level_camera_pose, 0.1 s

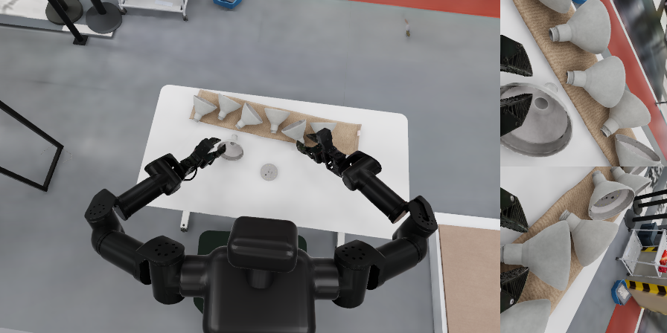R 245 1269 545, -40 62 68, 85 -2 53, 45. L -111 1287 529, 50 57 65, 69 19 -70, 23. Camera 1354, 1 95 31, 100 -1 0
R561817386460562568585498553045 L472822382550557565569519430023

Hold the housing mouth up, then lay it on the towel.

R564805380452554569579493561046 L472822383551557565568519430000
